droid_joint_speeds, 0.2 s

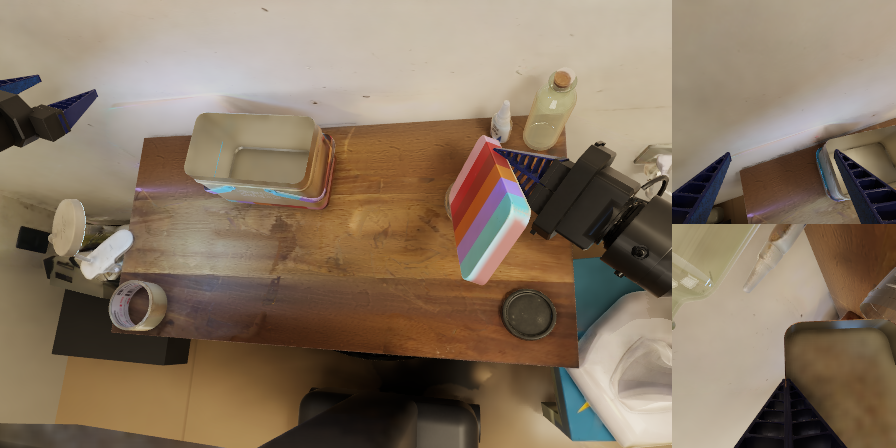R joints 0 -39 -7 -79 -131 63 -53, 394 -253 148, 66 73 -16, -63 44 -64, 2. L joints -14 44 23 -133 53 86 83, 446 294 299, 78 -22 -58, -29 -96 -2, 99. Camera 161 -198 705, 24 26 -94, 7 -97 -25

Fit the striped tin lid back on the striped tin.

[0.10, -0.05, -0.03, -0.27, -0.01, -0.14, 0.23, 1.00, -0.08, -0.34, -0.74, 0.00, -0.58, -0.25, -0.06, 0.20]
